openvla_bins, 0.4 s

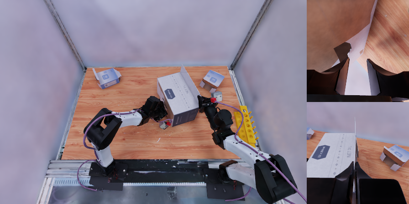R 247 -28 875, -29 -85 44, 96 -25 14, 2. L 41 21 1032, 54 -9 84, -65 59 48, 40. Camera 953, -2 -53 -85

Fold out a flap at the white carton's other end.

128 128 128 128 128 128 0 134 132 136 128 128 127 118
